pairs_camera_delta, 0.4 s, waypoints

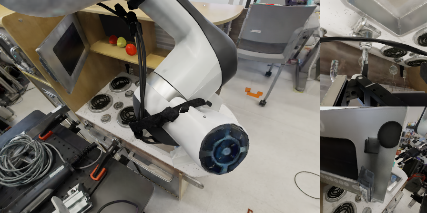R 54 25 531, -8 -7 99, -97 24 -6, 80. Camera 602, -9 -65 -76

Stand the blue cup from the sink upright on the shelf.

position x=+41 y=+99 z=+49 rotation rx=-7.7 ry=-13.7 rz=-18.0 grip=+1
